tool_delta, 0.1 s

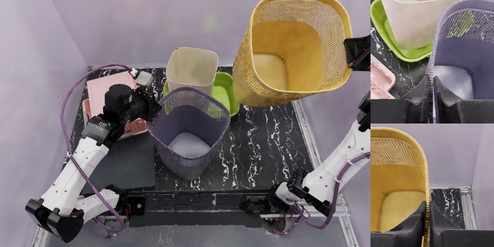R 394 373 450, -5 -2 100, 99 11 5, 4. L -107 650 462, 55 40 73, 83 -18 -53, 7. Camera 951, -2 86 51, 100 2 0

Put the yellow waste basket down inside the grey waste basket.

R507512505495503498496 L490504501497497501493
